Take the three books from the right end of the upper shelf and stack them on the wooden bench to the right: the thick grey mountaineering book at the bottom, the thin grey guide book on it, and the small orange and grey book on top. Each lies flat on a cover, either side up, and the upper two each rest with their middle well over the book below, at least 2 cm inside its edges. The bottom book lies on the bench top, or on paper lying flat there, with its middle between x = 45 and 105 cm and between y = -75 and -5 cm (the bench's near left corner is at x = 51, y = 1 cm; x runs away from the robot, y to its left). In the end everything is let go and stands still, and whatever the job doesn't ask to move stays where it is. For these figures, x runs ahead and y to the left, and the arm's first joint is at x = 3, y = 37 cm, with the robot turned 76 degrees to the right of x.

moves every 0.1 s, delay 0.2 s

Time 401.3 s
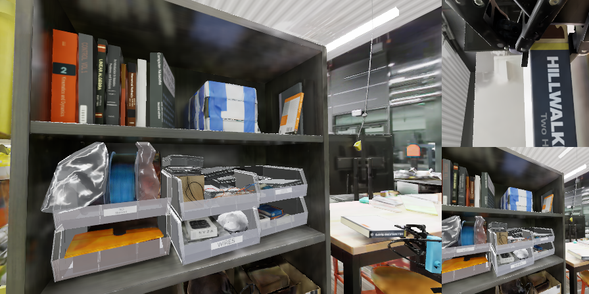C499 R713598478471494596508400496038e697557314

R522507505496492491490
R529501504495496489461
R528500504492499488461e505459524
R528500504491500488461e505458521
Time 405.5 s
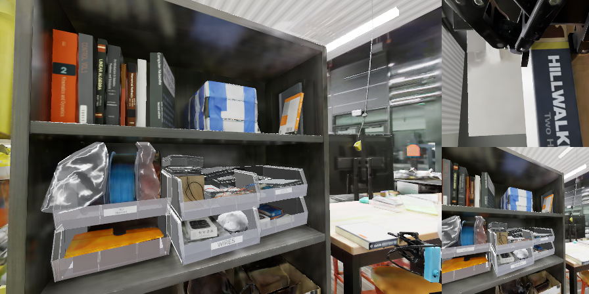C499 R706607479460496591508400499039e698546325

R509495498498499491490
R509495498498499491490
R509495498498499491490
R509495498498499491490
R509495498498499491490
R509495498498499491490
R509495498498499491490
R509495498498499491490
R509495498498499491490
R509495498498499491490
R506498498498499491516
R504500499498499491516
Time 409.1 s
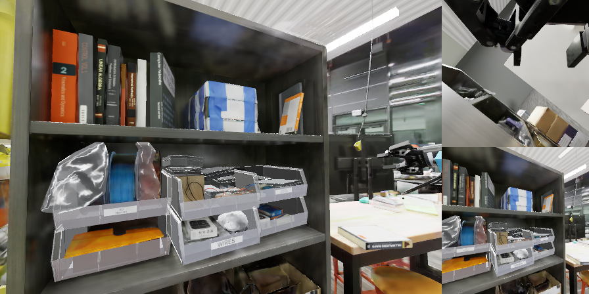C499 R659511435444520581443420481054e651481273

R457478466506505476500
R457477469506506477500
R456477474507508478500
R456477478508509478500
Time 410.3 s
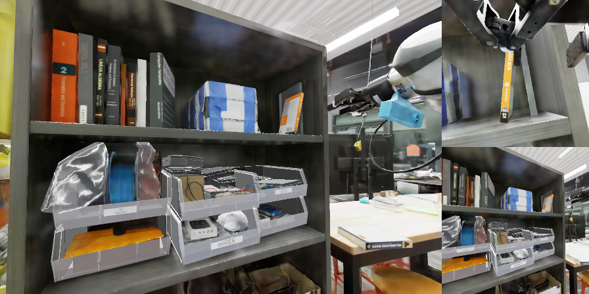C499 R593463407466516593406485468054e618505244

R474478546510514492500
R486487566506511495500
R501496573501508498500
R510502572498506500500
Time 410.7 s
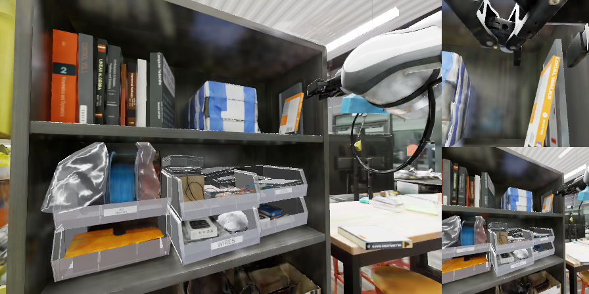C499 R574452406478502597403503478054e607503245

R515505559497505501500
R518506545498505500500
R520506534499505499500
R521506527499505498500
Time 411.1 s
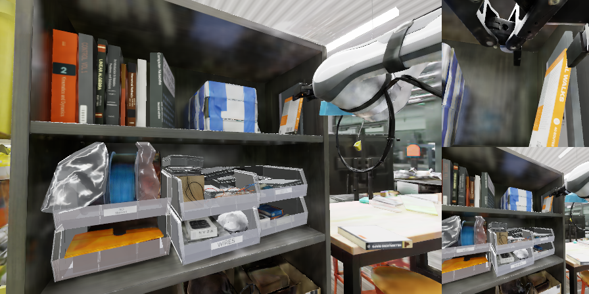C499 R571451417480502598402502480054e604491254

R521507525499505498500
R522508524499505498500
R520509523499504499500
R516508520498503499500
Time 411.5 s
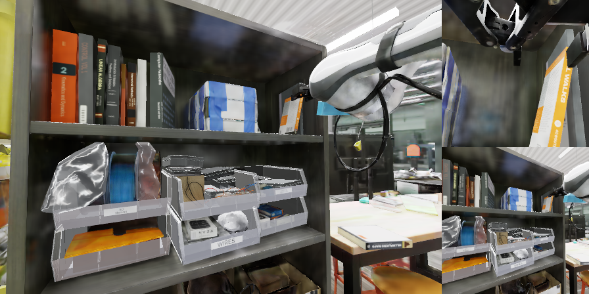C499 R571450419481501598402503481054e604488256

R509506514
R503503506
hold
R498498497
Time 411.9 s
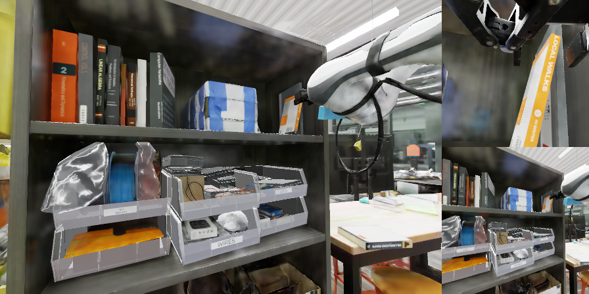C499 R576452425484503599401503484054e603484259

R499499496
R499500496
R499501497
R499501497
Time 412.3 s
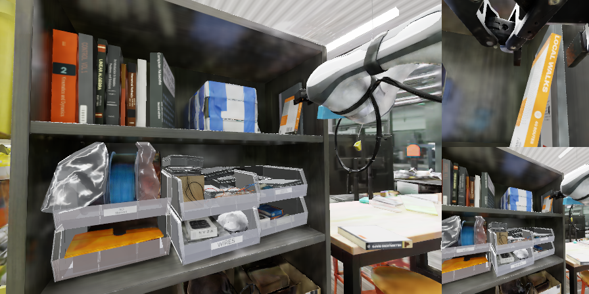C499 R576452426484503599401503484054e603484260

R500502497
R500502497
R500503498
R500504499
R500504499
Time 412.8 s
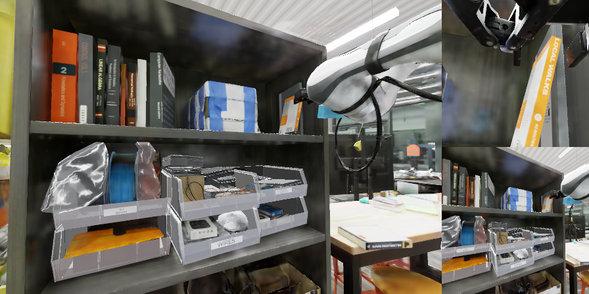C499 R576451425484502599401503484054e603484260

R499504499
R499503499
R499502499
hold
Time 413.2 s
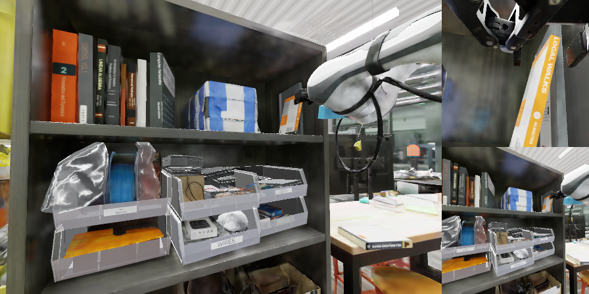C499 R576452425484502599401504484054e603484260

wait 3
R503496506501499502500
R507492512501499503500
R510489521501499503500
R512486529502499504500
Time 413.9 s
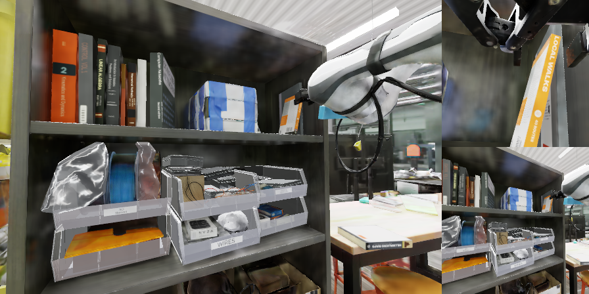C499 R576452425484503599401503484054e604485259

R507487535502500502500
R502489539
R497491541
R496491541
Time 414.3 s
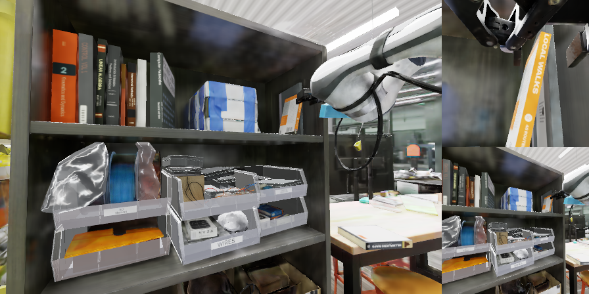C499 R579451428483502598402499483054e608480263

R496490538
R496490536503500499500
R497490527503500499500
R498491520503500499500
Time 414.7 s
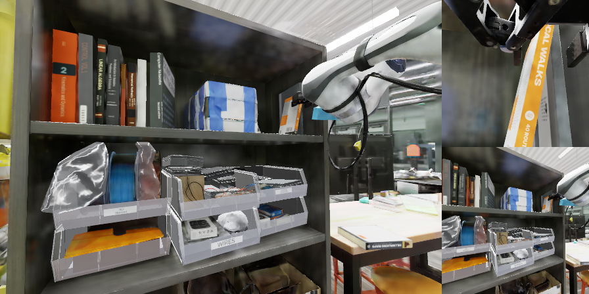C499 R578451438483503598402498483054e610473272

R500491513503500498500
R501490510503501498500
R501491508503501498500
R502491508503501498500
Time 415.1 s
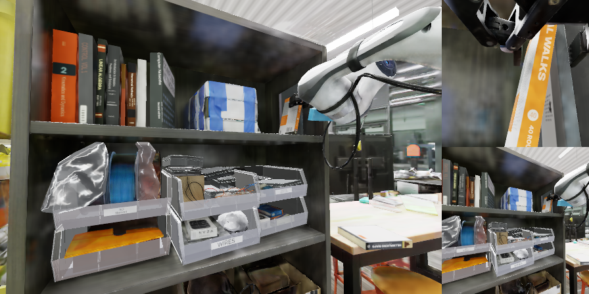C499 R577451442482503598402497482054e611469277

R502494508502501498500
R501496506
R500498504
hold
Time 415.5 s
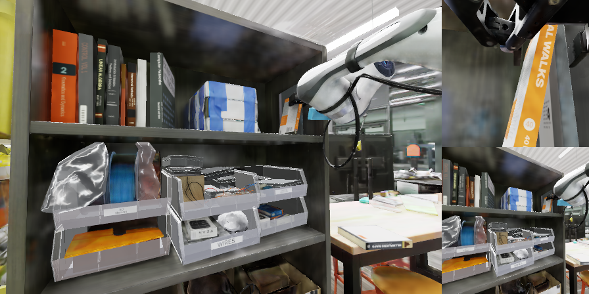C499 R578449443483501598402499483054e611469278

hold
hold
R500500498
R501501498
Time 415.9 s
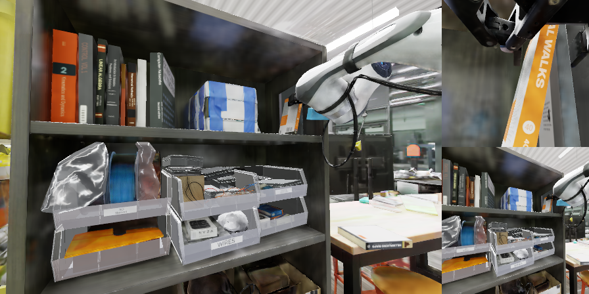C499 R578448444483501599401500483054e611468280

R501501498
R501501498
R501501498
R501501498
R500501498
R500501498500500500460
R500501498500500500460
R500501499500500500460
R500502499500500500460
R503504501500500500469
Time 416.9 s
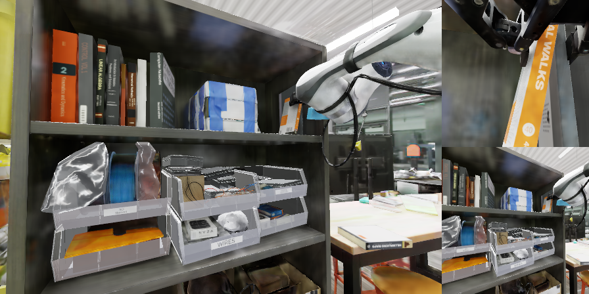C499 R577448444483500598402500483036e611468280

R505504502500501500469
R505504502500501500469
R505504502
R505504502
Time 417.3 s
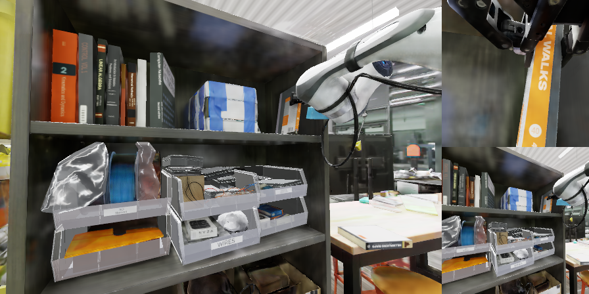C499 R576448443482500598402499482031e612468279

R504504502
R504503503
R506496496
R507488490
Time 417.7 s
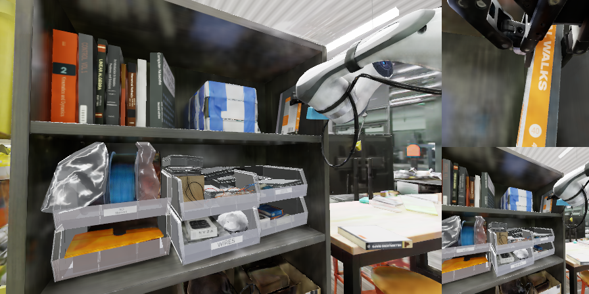C499 R577448443482500598402499482031e612468279

R512485470499500499490
R516482450498499499490
R524482427497495498490
R527483408496491498490
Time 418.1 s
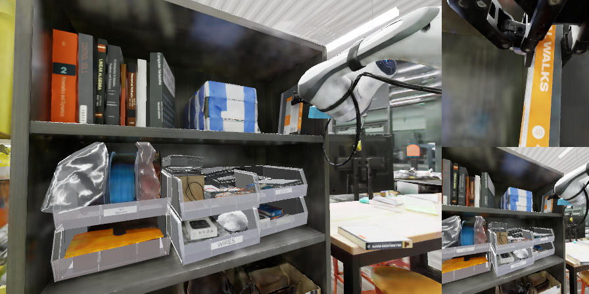C499 R579447441482501598402499482030e612471276

R529483396496488499490
R527484391496486499490
R525486390496485498490
R524487392496484498490e521587449
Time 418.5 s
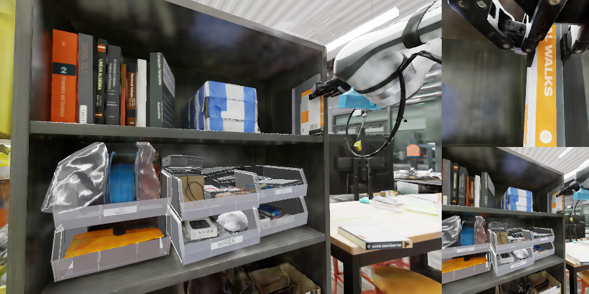C499 R590447422476509597403499476029e614486258

R535492404494484500490e523573464
R545498417492485503490
R557506448489487509490
R564511476487488512490
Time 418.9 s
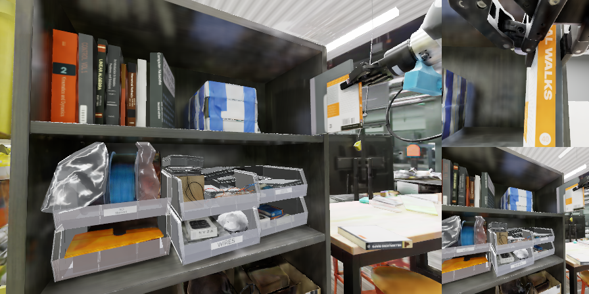C499 R600447398464516592407499464029e619506243

R568509500487491514490
R570505515487493515490
R568504524488495516490
R568505529488496517490
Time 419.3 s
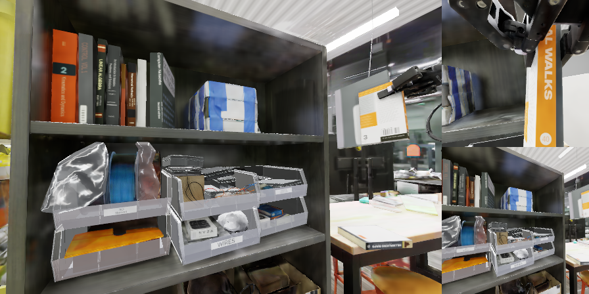C499 R623460389451525583413479455029e627513241

R565510532489499519490
R564514533490501520490
R559519533491504521490
R556523534493507522490
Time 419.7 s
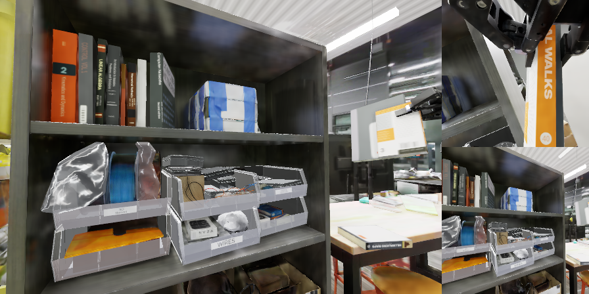C499 R642472397445527579419459458029e634505246

R551526536495511523490
R547529538497514525490
R540533539498516526490
R536537539499518527490
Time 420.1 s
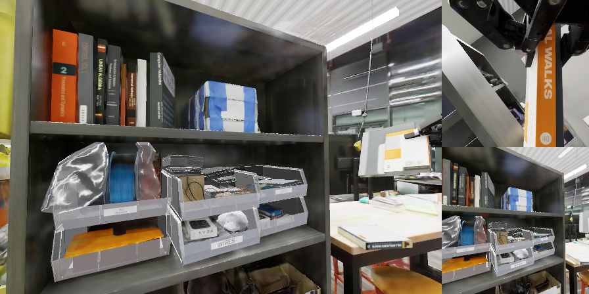C499 R661492409445526580429436472029e641497252

R535538539499519527490
R535539540499519527490
R536539540500519527490e553517521
R538539541500519528490e563528524
